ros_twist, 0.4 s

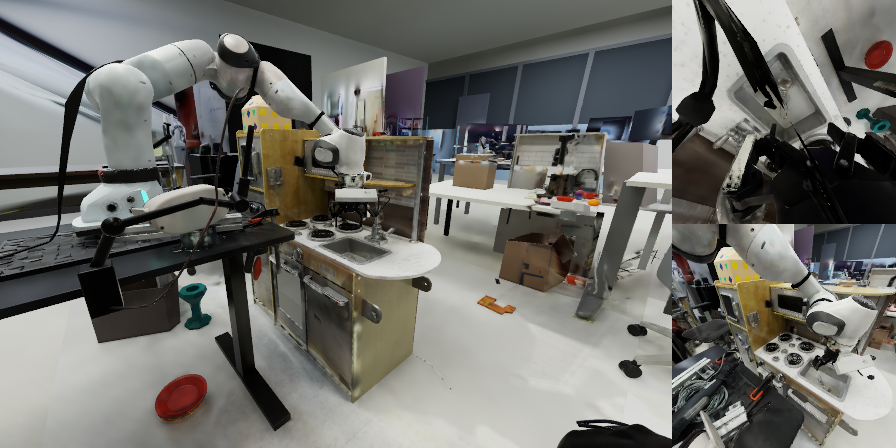R 595 -237 101, 12 18 -98, -83 56 0, 88. Camera -49 -955 404, 60 74 -29, 78 -63 0

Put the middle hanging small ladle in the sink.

finished: true
